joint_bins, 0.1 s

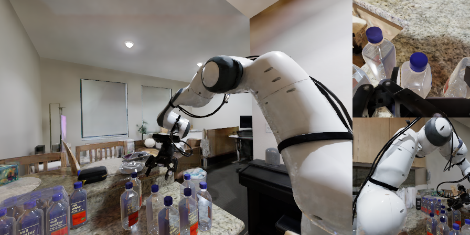R joints -5 25 -11 -103 44 85 34, 516 49 198, -34 75 -56, 90 44 5, 88. Camera 26 404 455, 71 -71 0, -71 -71 -3

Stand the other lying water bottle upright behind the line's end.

128 128 128 129 128 127 128 255
